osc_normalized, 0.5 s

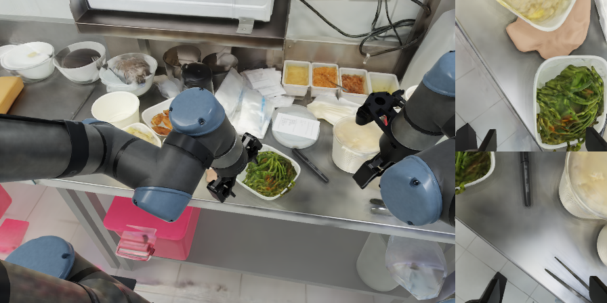R 335 -252 148, 19 4 -98, 64 -76 9, 87. L 308 29 115, 34 -20 -92, 80 -46 39, 87. Camera -142 -21 714, 65 12 -75, 17 -99 -1

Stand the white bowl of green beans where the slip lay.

[0.000, 0.000, 0.000, 0.000, 0.000, 0.000, -0.99, 0.001, 0.001, -0.003, 0.000, 0.000, 0.000, -1.00]
